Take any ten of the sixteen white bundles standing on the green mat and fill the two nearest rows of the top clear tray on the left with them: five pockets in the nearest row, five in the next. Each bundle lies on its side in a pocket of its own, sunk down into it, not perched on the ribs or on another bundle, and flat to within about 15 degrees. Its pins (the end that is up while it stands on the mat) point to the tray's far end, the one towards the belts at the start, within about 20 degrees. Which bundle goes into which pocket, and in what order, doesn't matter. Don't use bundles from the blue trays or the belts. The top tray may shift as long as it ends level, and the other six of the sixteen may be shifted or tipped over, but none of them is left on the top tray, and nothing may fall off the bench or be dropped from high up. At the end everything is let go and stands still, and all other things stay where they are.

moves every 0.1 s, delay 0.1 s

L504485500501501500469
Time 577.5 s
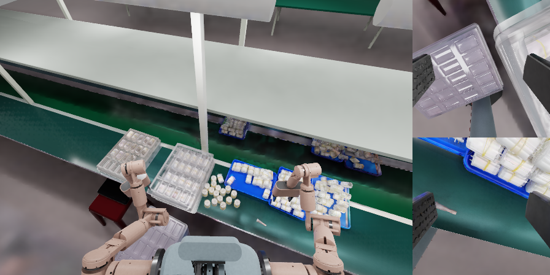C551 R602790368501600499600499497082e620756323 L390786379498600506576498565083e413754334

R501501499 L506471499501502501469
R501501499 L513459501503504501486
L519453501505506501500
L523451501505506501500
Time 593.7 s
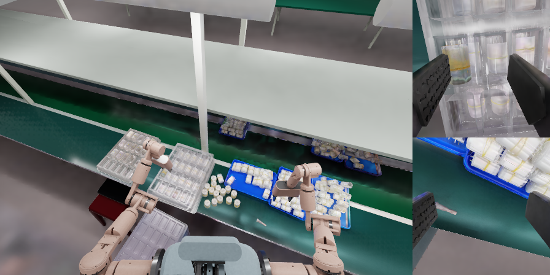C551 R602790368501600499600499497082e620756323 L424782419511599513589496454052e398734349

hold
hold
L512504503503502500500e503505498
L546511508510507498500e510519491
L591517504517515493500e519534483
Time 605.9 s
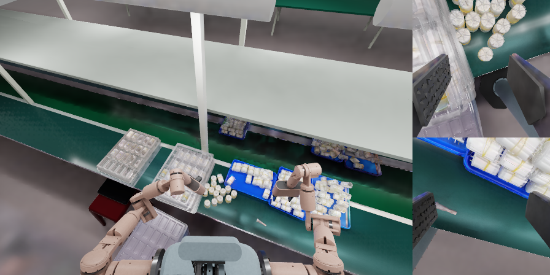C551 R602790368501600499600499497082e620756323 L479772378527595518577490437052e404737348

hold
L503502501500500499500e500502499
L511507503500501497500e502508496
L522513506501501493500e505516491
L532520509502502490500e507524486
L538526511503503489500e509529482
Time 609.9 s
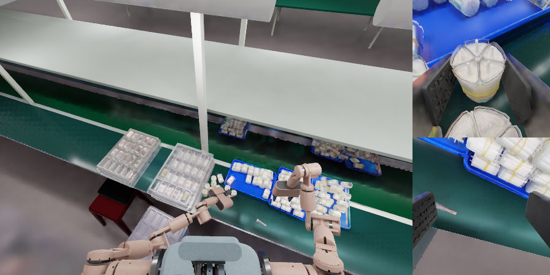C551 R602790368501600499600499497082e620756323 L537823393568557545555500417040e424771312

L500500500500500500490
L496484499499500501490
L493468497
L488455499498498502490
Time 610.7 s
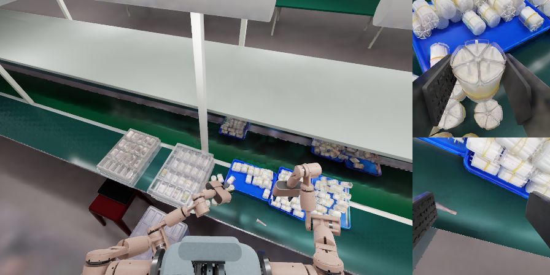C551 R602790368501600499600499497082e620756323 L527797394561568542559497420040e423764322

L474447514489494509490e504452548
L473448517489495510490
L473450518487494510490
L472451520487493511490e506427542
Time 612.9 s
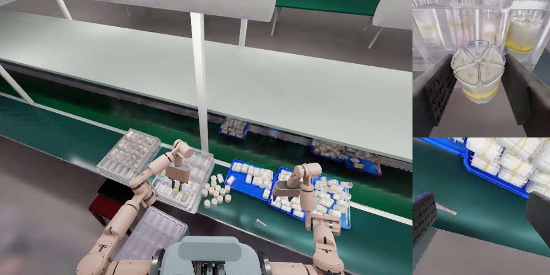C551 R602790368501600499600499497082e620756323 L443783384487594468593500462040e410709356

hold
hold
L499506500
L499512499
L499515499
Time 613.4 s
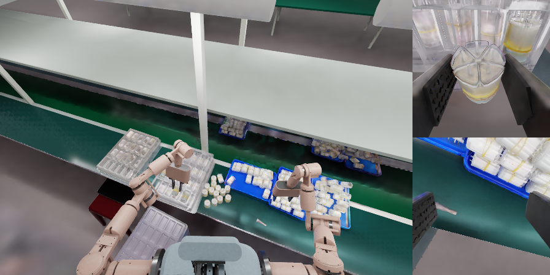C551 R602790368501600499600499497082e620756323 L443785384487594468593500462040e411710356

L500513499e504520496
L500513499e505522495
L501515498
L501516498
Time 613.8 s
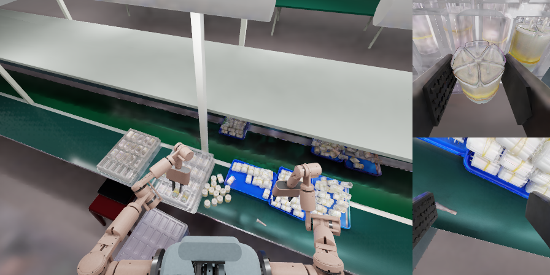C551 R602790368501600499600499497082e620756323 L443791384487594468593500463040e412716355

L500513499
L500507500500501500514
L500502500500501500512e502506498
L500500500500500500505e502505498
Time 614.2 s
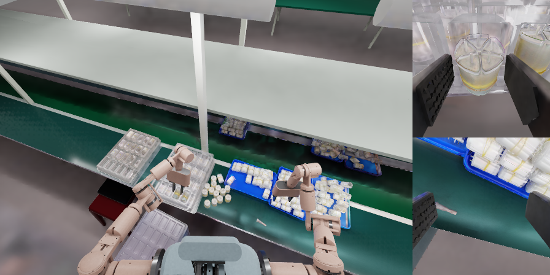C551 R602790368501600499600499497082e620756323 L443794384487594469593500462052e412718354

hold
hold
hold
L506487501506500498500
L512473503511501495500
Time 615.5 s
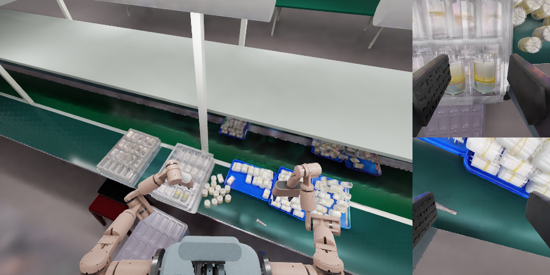C551 R602790368501600499600499497082e620756323 L458777387511597520591498459052e397736349

L509494502510501495500
Le502508496
Le504504498
hold
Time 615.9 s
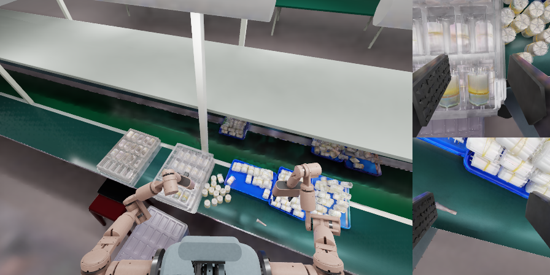C551 R602790368501600499600499497082e620756323 L460776387515595528591498458052e395740347

hold
hold
L501501501e502502499
L504504503502499500500e504506497
L508508506504497499500e507512494
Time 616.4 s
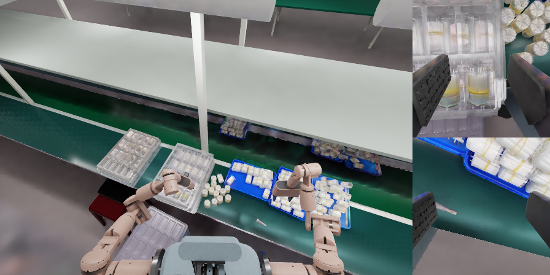C551 R602790368501600499600499497082e620756323 L460776388515594529591498459052e396742346

L512512508505497498500e510518490
L514515509507496498500e512522486
L517517510508495497500e515526483
L519516509509495497500e517528479
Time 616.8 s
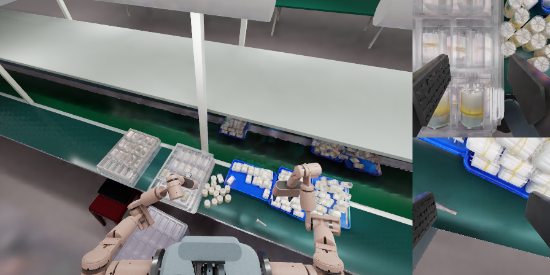C551 R602790368501600499600499497082e620756323 L466781393516590540593499464052e401749341

L520515508510495497500e519529476
L520512507511495496500e520530473
L519509505512495496500e520529470
L518505502512494497500e521527469
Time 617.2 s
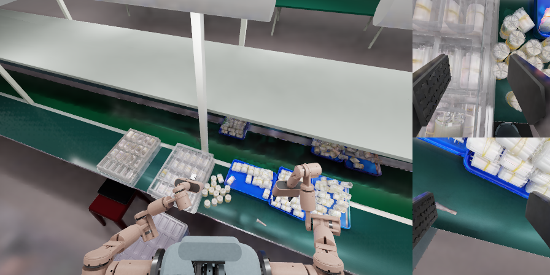C551 R602790368501600499600499497082e620756323 L473785396517583553595499470052e407759332

L517501500511495497500e521524469
L516497499511495496500e520521469
L513495497511495497500e518519469
L511493496510496498500e516516471
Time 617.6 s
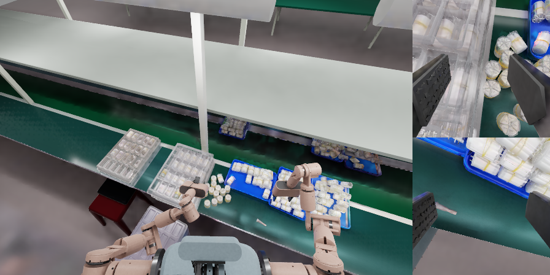C551 R602790368501600499600499497082e620756323 L480784397516570570598499478052e415769319

L509491495509497498500e514513475
L506492496507497498500e511510479
L504494496505497498500e508507484
L502496497503498499500e505504490
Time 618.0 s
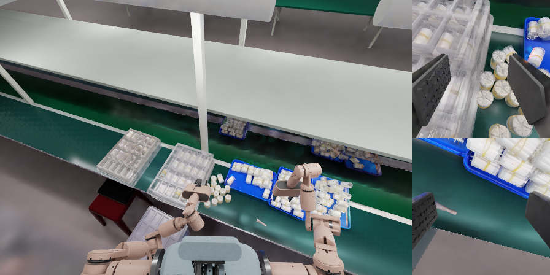C551 R602790368501600499600499497082e620756323 L482781395515561577598498482052e420774311

L501499499e502502496
hold
hold
hold
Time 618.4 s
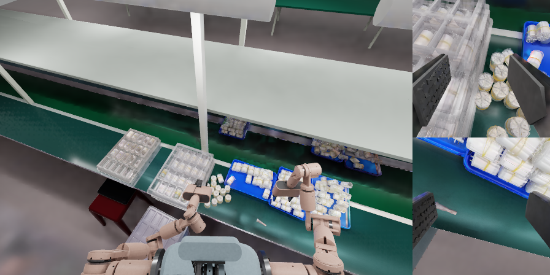C551 R602790368501600499600499497082e620756323 L483781395515561578598498483052e420774308

hold
L499500501e500500499
L497502506503497499500e499502497
L496504511506493499500e499503494
L495506515509491499500e500504492
L497506516512491499500e499506489
L500507515514493499500e499507487
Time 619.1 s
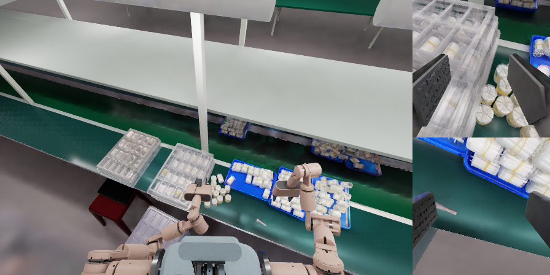C551 R602790368501600499600499497082e620756323 L482782401507550587600496495052e420776305

L507509512516496500500e498507485
L515512506516499500500e498508483
L525515498516504501500e499507482
L535521490515509501500e498507482
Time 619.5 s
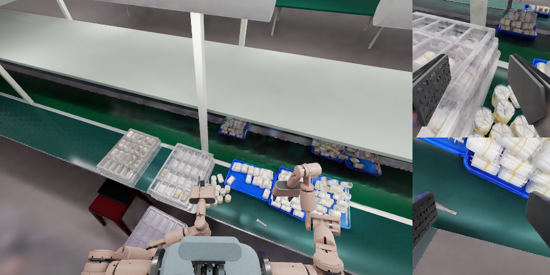C551 R602790368501600499600499497082e620756323 L488785404506527596600493496052e420779299

L543530480512513502500e498507482
L548538471509516503500e499506482
L550544464506518503500e499505483
L547548458502518504500e499505484
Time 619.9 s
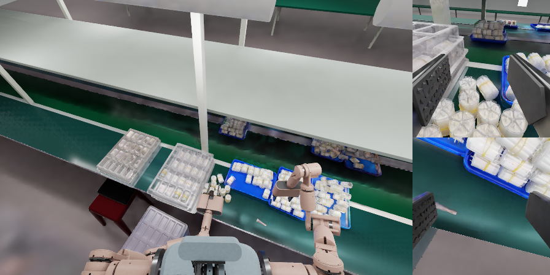C551 R602790368501600499600499497082e620756323 L507799393527513595596496474052e419781292

L541548457500517504500e499504486
L533544460499515503500e499503489
L523536468498511503500e499502492
L513522480498506502500e499501495
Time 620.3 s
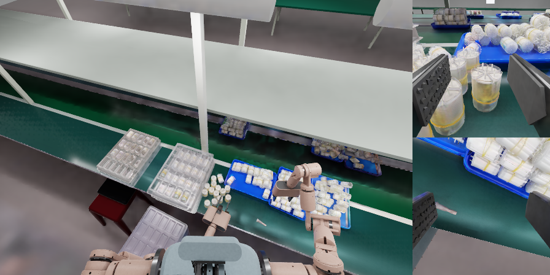C551 R602790368501600499600499497082e620756323 L521816377546515588589500454052e419782288

L505508492e499501498
L500504498
L499504499
L499504499
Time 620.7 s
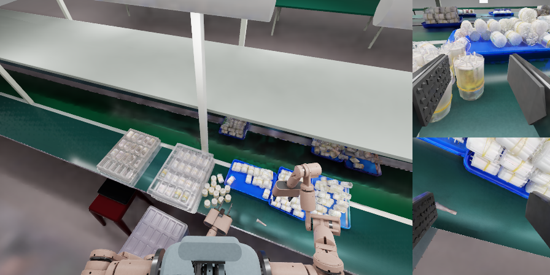C551 R602790368501600499600499497082e620756323 L523816375548515587588501452052e419782287

L499504499
L499504500
L499504500
L498503500
L498503499
L499504499
L499504500
L499504500
L500509503
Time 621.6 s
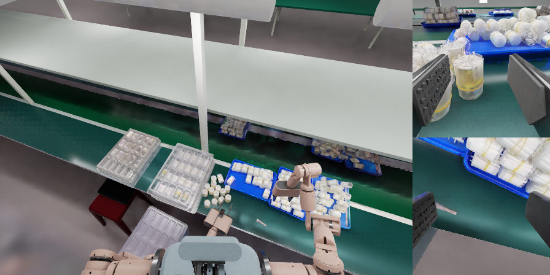C551 R602790368501600499600499497082e620756323 L524816375548515587588501452052e420782288

L501514506
L502515507
L502518507497500498500e510498498
L501520507496500498500e511498495
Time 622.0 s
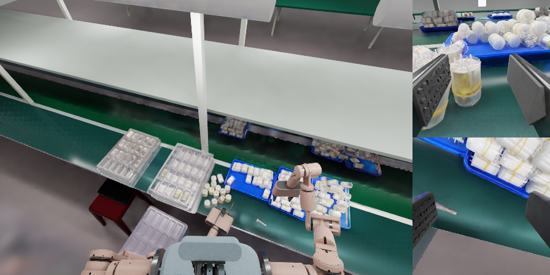C551 R602790368501600499600499497082e620756323 L526819377549514586587499451051e422781290

L494519509497499501500
L497504513
L496501515
L497501510e502500499
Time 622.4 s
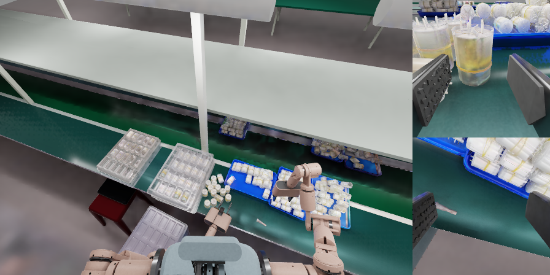C551 R602790368501600499600499497082e620756323 L523826381548518586587499452051e424780290

L501500509e507498499
L505500511
L505499511
L503498506500500500478
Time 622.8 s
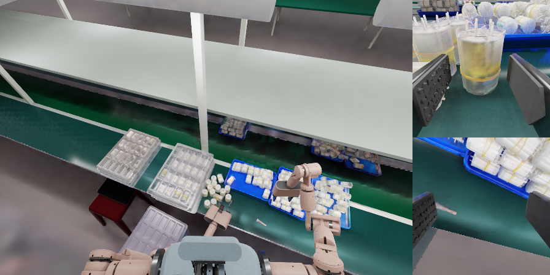C551 R602790368501600499600499497082e620756323 L525826385548518586587499451051e426779292

L501500502500500500478
L500500501500500500490
L500500501500500500492
L499501500500500500492
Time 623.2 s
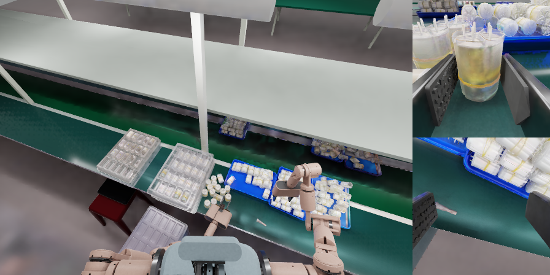C551 R602790368501600499600499497082e620756323 L525826386548518586587499451038e427779292

L499500500500500500492
L497483498498500501490
L495465497497500501490
L489455499490498501490
L486452503485498504490
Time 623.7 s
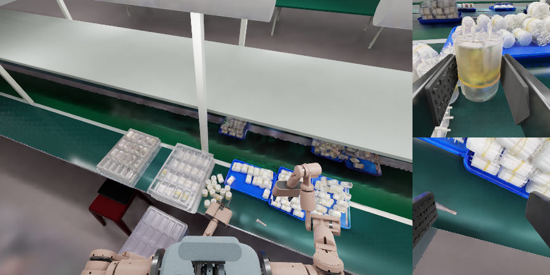C551 R602790368501600499600499497082e620756323 L523815386547523585587503451038e425781284

L485449507481498503490e515497485
L486447508477499504490e511493522
L491452507474500505490
L497457505474502507490e507478579
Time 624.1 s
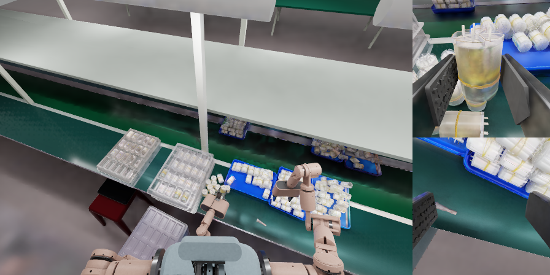C551 R602790368501600499600499497082e620756323 L515800391538547580590500457038e429778287

L497460509478502507490e504466591
L490462518483501508490
L487464522484500508490
L486463524484499508490
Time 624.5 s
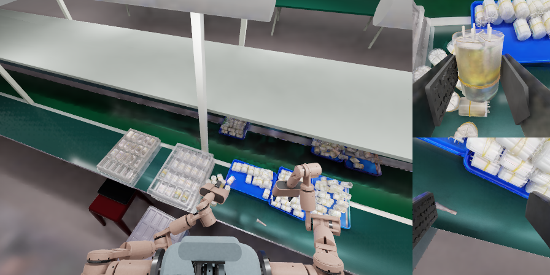C551 R602790368501600499600499497082e620756323 L512787395533573560590497456038e431762318

L483463525484499508490
L482463527484499508490
L481463529484499508490
L480462530484499508490
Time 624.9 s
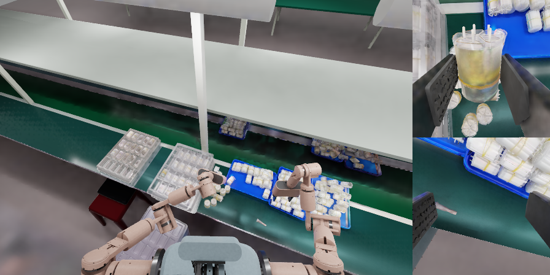C551 R602790368501600499600499497082e620756323 L506776403523587543591497458038e431738340

L488475519491499504490
L496486509
hold
hold
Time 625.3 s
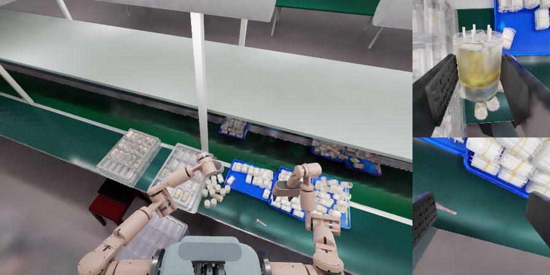C551 R602790368501600499600499497082e620756323 L502768410518593533591497459038e431716349

hold
L489505503499500502490e496499502
L460516510495499506490e483498506
L424528516490499510490e468496511
L393534518486498512490e453494514
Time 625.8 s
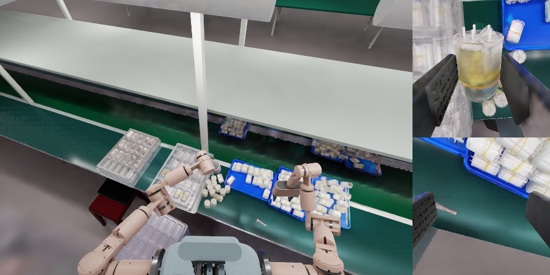C551 R602790368501600499600499497082e620756323 L488774413511596526590501457038e424715351

L378531514484497511490e445491513
L378523506483496507490e443489510
L391513499485495503490e446488506
L414506496488495501490e456489503
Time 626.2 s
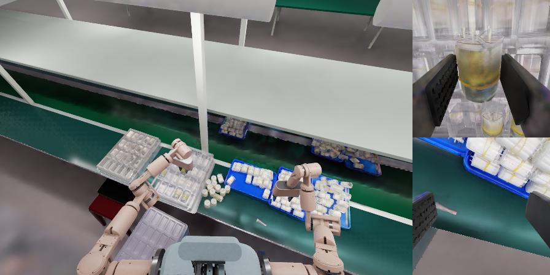C551 R602790368501600499600499497082e620756323 L441785416499600504591502459038e406712356

L446502496493497500490e473492501
L478500498497498500490e488497500
L495500500
hold
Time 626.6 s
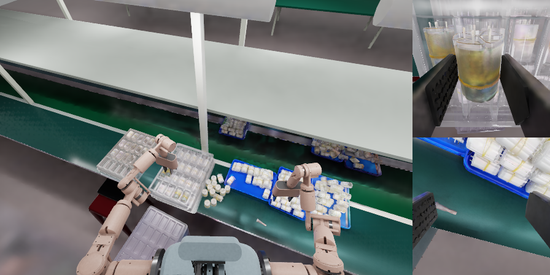C551 R602790368501600499600499497082e620756323 L427785416498600496593500462038e396710357

hold
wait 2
L500506499
L500512498
L499515498
